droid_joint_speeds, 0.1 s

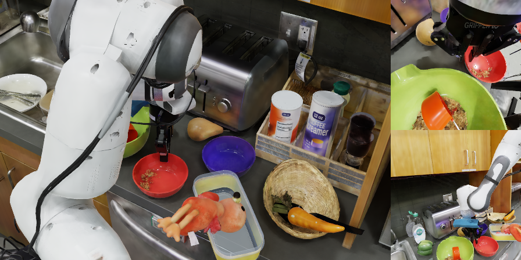R joints -3 19 35 -134 -19 139 96, 399 255 42, -12 -10 -99, -76 -64 15, 23. Camera -175 -479 978, 50 54 -68, 73 -68 0

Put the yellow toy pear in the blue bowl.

[-0.05, -0.16, 0.06, -0.06, 0.04, 0.06, -0.10, 0.26]
